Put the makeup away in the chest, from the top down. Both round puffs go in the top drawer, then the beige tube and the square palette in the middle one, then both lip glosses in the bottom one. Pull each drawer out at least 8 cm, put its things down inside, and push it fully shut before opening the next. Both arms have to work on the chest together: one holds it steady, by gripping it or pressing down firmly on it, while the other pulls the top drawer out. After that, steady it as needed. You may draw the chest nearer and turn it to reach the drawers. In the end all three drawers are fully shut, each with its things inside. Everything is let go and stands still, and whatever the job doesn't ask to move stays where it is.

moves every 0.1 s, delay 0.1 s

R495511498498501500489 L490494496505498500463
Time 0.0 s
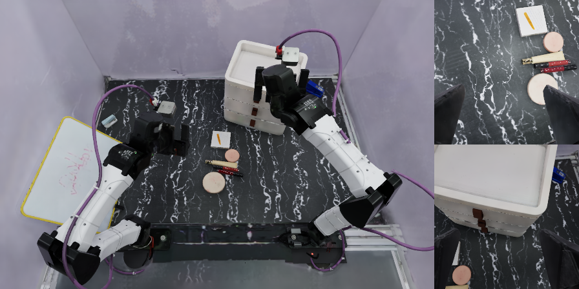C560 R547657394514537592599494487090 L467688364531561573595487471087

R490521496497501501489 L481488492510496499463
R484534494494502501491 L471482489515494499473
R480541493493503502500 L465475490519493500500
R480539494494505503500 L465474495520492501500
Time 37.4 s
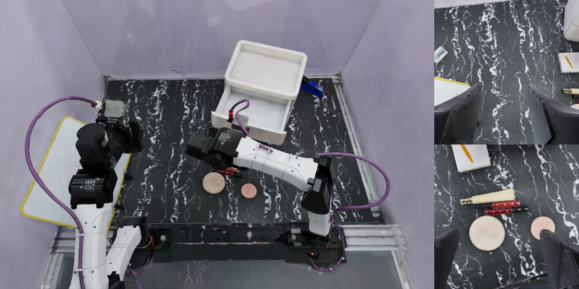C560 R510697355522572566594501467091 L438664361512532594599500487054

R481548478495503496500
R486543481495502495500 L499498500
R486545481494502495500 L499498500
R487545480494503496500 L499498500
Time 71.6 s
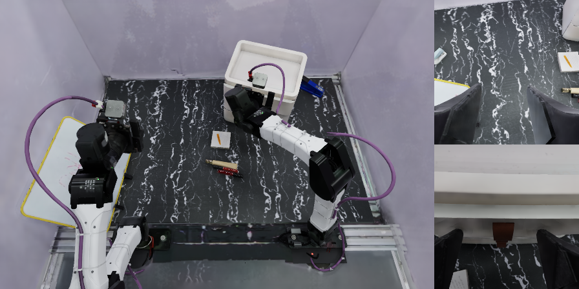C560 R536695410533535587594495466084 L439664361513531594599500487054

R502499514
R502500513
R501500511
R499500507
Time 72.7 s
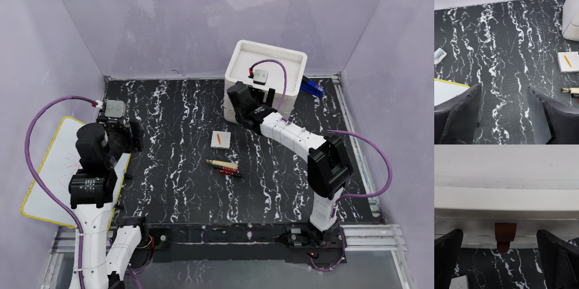C560 R537695414532536588594495467084 L439664361513531594599500487054

R500499503
R500499502
R500499502
R495501495500500501500
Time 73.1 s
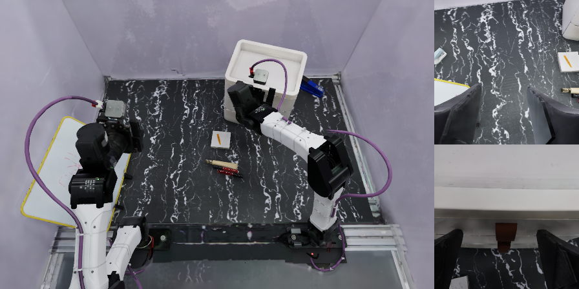C560 R537695414532536588594496468084 L439664361513531594599500487054

R490504489499499501500
R482510483496498502500
R474517477494497503500
R467526473490495503508
R461534469487493502508
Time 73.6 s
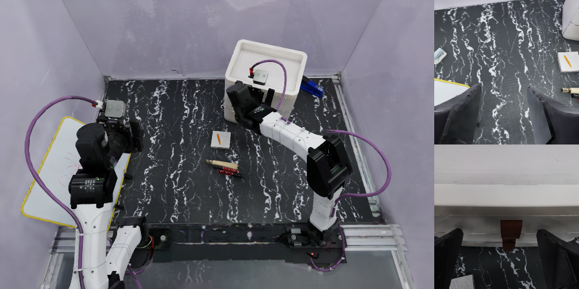C560 R531698412528539588595500469088 L439664361513531594599500487054

R470530473488494500506
R472532474487494499500
R472533475486494499500
R468533475485493500500
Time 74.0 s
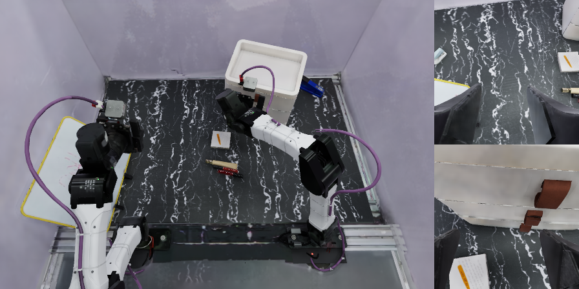C560 R524704410523546586597500474091 L439664361513531594599500487054

R464537473484492500500
R465539472483492499500
R468537472483492499500
R476529475486494498500
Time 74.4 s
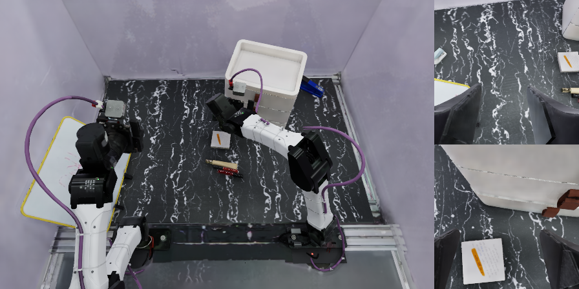C560 R512715407515558580598500482091 L439664361513531594599500487054

R481525475487495498500
R483521476489496497500
R483519476490496497500
R485519476490496497500
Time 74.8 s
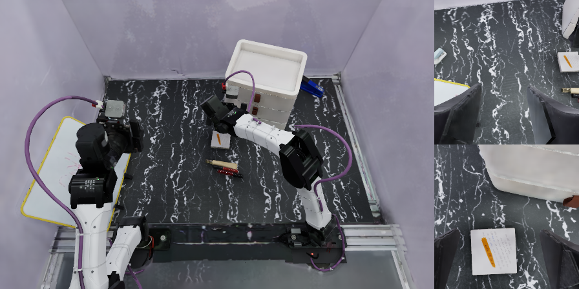C560 R508719406512563577599501484091 L439664361513531594599500487054

R488518476491496496500
R491515477492497496500
R492513478493497496500
R491512478493497496500
